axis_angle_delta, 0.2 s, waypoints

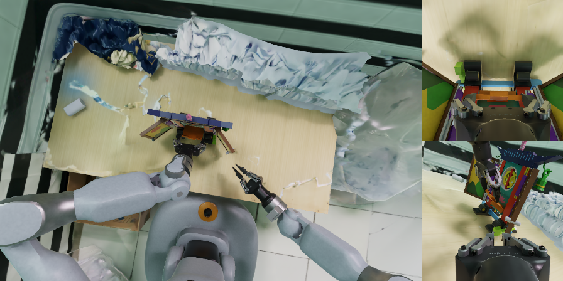R 433 -84 92, 57 77 -28, 81 -49 33, 16. L 529 111 103, 54 -1 -84, 2 100 0, 84. Camera 473 15 987, 6 2 -100, 15 -99 -1

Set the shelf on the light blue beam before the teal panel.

right position: 0.0 0.0 -0.1; rotation: -0.76 0.57 -0.32 0.2; gripper: 1.7
left position: -0.3 0.0 -0.5; rotation: -0.06 -1.00 0.00 4.2; gripper: 4.3
